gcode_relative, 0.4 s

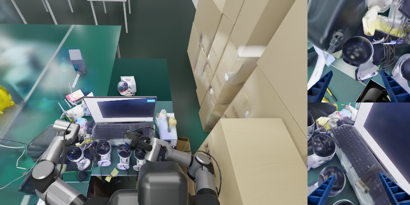R 472 134 275, 56 57 -60, 82 -48 31, 84. L 434 521 235, 9 28 -96, 46 -86 -21, 87. Camera -54 15 1294, 63 -4 -77, -3 -100 3

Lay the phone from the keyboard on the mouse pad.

T1 G91 G1 X13.2 Y-6.0 Z10.6 A1.9 B1.6 C-1.6 S83.4
T2 G91 G1 X0.0 Y0.0 Z0.0 A0.0 B0.0 C0.0 S87.9
